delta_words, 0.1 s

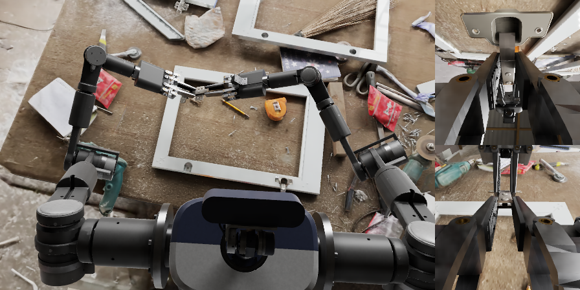R -27 1153 575, -92 39 3, 7 7 99, 16. L -94 1168 579, 86 50 -11, 8 8 99, 16. Camera 1296, 0 95 31, 100 0 0

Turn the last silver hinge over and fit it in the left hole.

R right 0 close 16 L right 1 tipaway 0 close 16
